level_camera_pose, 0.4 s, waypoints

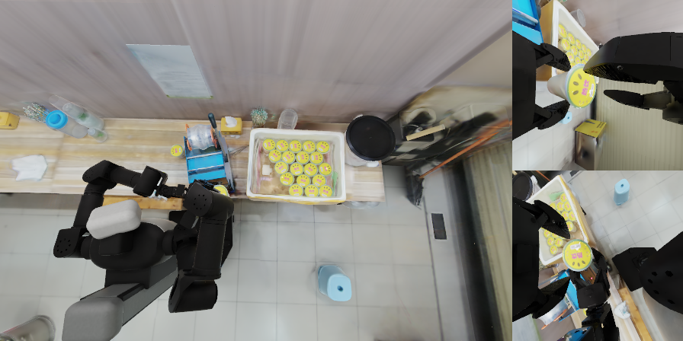R -184 908 104, 5 99 13, -89 -2 45, 92. L -171 987 96, 95 31 -6, -6 0 -100, 69. Camera 1456, -1 98 22, 100 1 0
R454727276505599513411498545092 L457747274595531494494500400069

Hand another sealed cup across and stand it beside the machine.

R455727276507599512411500545092 L457747274595531494494500400053
